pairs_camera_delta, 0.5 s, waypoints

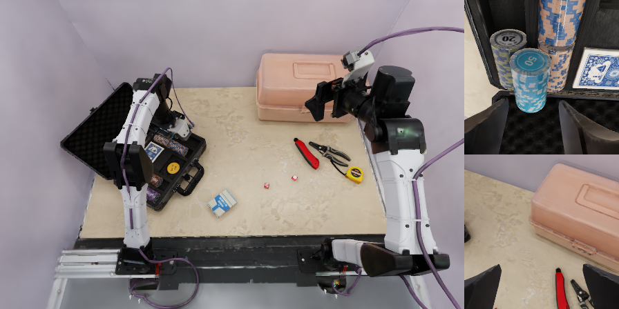R 247 -157 683, -40 -56 72, 90 -38 20, 90. L -271 -105 979, 2 44 90, -48 79 -38, 56. Camera 925, -1 -47 -88

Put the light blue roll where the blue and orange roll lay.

R: position x=+0 y=+0 z=+0 rotation rx=+0.1 ry=-0.1 rz=-0.1 | L: position x=+6 y=+10 z=+21 rotation rx=-2.8 ry=-0.1 rz=+1.2 grip=+1
